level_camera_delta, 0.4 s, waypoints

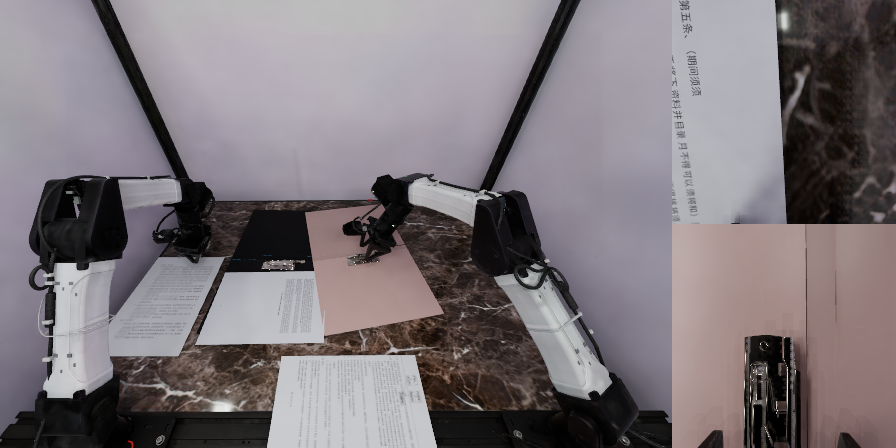R 86 546 522, -48 87 -9, -16 1 99, 55. L -437 568 527, -22 98 1, 2 0 100, 38. Camera 582, -1 64 76, 100 1 0

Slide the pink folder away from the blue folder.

R492515494498497506501 L495507493498497505501
